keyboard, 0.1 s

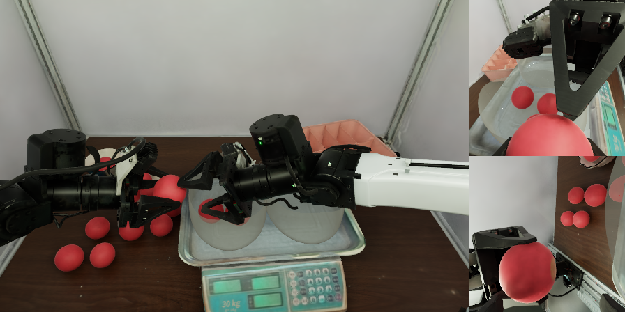R -68 396 369, -90 41 13, 42 91 6, 80. L -116 396 377, 90 31 31, 29 12 -95, 57. Camera 657, 0 64 77, 100 0 0

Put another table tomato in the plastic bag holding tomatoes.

R> a8 f2 w1 x5 L> x2
